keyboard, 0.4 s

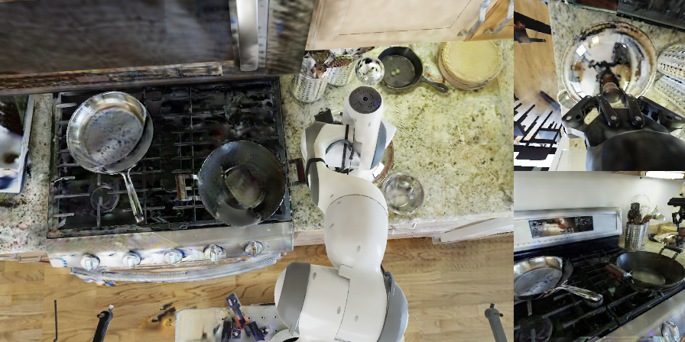R 284 1239 403, 14 99 4, -23 -1 97, 42. Camera 1421, 0 97 25, 100 0 0

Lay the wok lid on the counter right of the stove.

> f60 x40
